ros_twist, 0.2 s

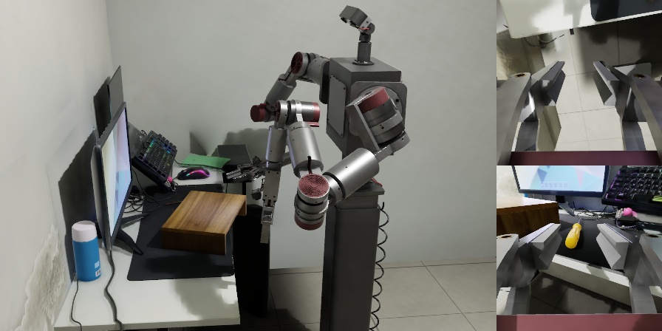R 364 -241 66, 91 39 -14, 40 -92 1, 42. L 325 408 147, 11 4 -99, -17 -98 -6, 34. Camera 520 1773 856, -10 -93 -34, -99 11 0

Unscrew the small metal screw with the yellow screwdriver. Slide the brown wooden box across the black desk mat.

right_twist: {linear: {x: 0.016, y: 0.022, z: -0.017}, angular: {x: 0.01, y: -0.03, z: -0.07}}
right_gripper: {position: 0.041}
left_twist: {linear: {x: 0.007, y: -0.049, z: -0.010}, angular: {x: 0.01, y: -0.11, z: -0.14}}
left_gripper: {position: 0.034}
